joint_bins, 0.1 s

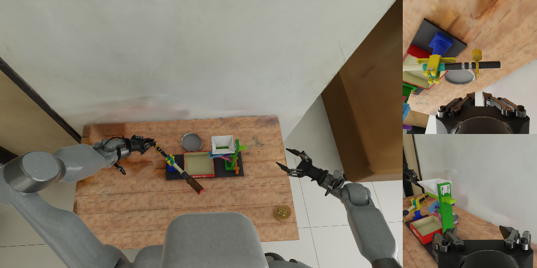R joints 49 -17 -104 92 67 14 -52, 444 -390 226, 65 70 -29, 74 -67 2, 82. L joints 112 58 -35 -101 70 16 -15, 556 182 181, 47 -52 -72, 74 67 0, 16. Camera 48 -18 1272, 44 -2 -90, -4 -100 0

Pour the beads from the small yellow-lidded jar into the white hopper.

126 123 129 127 123 131 124 237 128 128 128 128 128 128 128 45
